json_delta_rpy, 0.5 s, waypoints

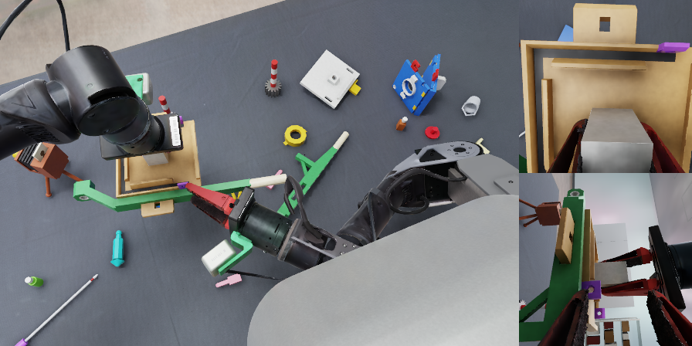R 379 83 276, 76 65 2, 3 -6 100, 38. L 478 124 270, 24 -6 -97, -25 -97 0, 32. Camera 169 79 783, 37 -16 -91, -40 -92 0

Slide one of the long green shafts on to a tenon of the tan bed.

{"right": {"position": {"x": 101.4, "y": -64.9, "z": 72.3}, "rotation": {"roll": -14.1, "pitch": -8.2, "yaw": -12.6}, "grip": 0.45}, "left": {"position": {"x": 2.0, "y": 0.8, "z": 1.0}, "rotation": {"roll": 0.1, "pitch": -0.4, "yaw": -0.4}, "grip": 0.00}}
